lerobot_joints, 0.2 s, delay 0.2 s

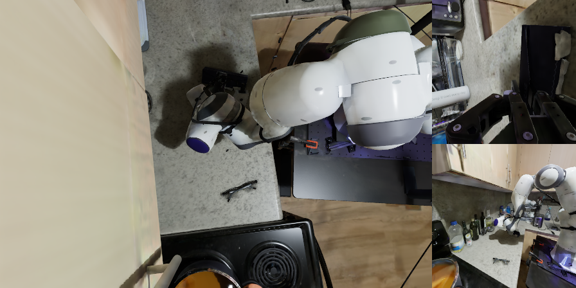R joints 30 33 -22 -124 -47 119 55, 469 -116 68, -19 -81 -55, 8 54 -84, 16. Camera 474 272 1036, 1 -15 -99, -100 -5 0
{"j1.pos": 29.9, "j2.pos": 33.4, "j3.pos": -22.3, "j4.pos": -124.0, "j5.pos": -47.1, "j6.pos": 119.3, "j7.pos": 55.4, "grip.pos": 18}

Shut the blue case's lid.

{"j1.pos": 30.7, "j2.pos": 32.0, "j3.pos": -22.3, "j4.pos": -124.5, "j5.pos": -46.8, "j6.pos": 118.0, "j7.pos": 54.8, "grip.pos": 17}
